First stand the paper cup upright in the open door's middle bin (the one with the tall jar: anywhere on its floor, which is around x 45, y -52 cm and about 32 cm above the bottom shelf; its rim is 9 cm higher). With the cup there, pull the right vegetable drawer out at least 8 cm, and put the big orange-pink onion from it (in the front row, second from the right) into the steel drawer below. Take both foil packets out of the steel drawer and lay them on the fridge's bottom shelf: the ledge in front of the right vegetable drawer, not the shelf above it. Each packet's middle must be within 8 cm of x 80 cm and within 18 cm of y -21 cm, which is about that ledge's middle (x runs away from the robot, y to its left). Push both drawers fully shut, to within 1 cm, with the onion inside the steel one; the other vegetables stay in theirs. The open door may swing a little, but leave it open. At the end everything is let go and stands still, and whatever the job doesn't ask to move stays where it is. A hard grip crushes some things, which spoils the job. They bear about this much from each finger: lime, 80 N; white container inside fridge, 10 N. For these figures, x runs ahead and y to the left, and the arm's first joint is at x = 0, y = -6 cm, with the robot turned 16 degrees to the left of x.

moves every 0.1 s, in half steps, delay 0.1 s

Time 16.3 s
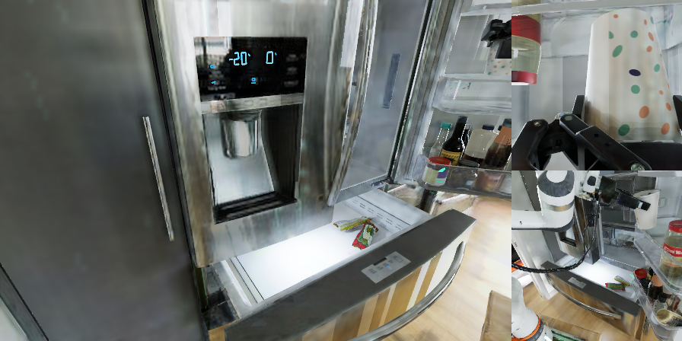C525 R674498441544538581412499548082e651487273

R522520571498502501500
R521536570496502502500
R520548568
R519552564495500503500
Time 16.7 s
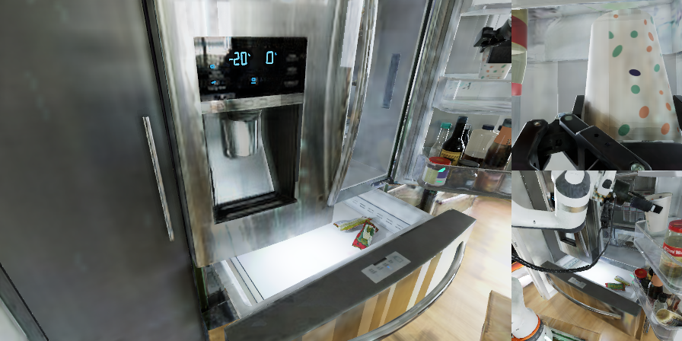C525 R678502450544540580412500548082e651484283

R517554560493500503500
R516552559491500504500
R512546554492502506500
R506530541494500505500
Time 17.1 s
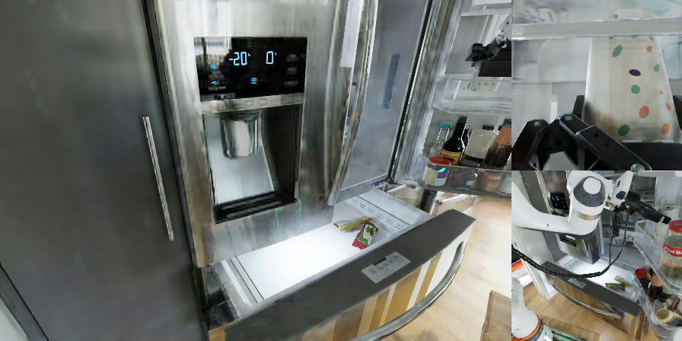C525 R681512457544544578413501548082e651483292

R501526530494500505500
R497524521494500505500
R495524513494500505500
R493514510
